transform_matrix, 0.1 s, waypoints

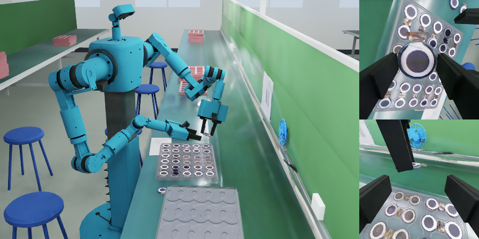R 428 -24 186, 76 55 -35, 58 -81 -1, 68. L 470 33 186, -14 -37 -92, -75 -57 34, 48. Camera 938 -1680 900, -32 88 -34, 94 34 0
right matrix: 0.286 0.580 0.763 0.428 0.195 -0.815 0.546 -0.024 0.938 -0.007 -0.346 0.186; gripper: 0.068
left matrix: 0.650 -0.748 -0.136 0.470 -0.734 -0.571 -0.369 0.033 0.198 0.340 -0.919 0.186; gripper: 0.048

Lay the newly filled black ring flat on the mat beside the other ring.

right matrix: 0.276 0.601 0.750 0.428 0.204 -0.799 0.565 -0.005 0.939 -0.003 -0.343 0.198
left matrix: 0.648 -0.749 -0.137 0.470 -0.735 -0.569 -0.368 0.033 0.198 0.339 -0.920 0.186; gripper: 0.043
